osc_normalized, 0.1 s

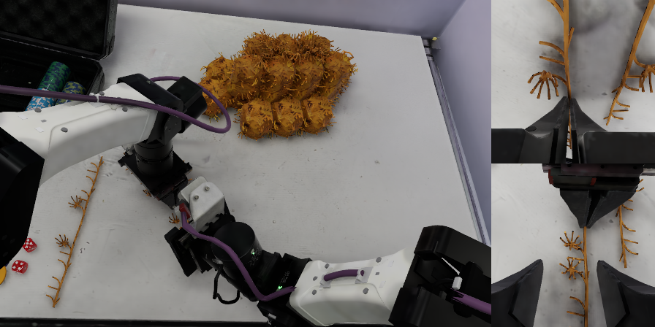R 241 0 38, 67 59 -44, 67 -75 1, 55. L 302 32 16, -2 2 -100, 66 -75 -2, 3. Camera 3 1 717, 47 -14 -87, -5 -99 13

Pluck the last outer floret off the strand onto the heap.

[0.000, 0.000, -0.008, 0.000, 0.000, 0.000, -0.21, 0.000, 0.000, 0.000, 0.000, 0.000, 0.000, 1.00]
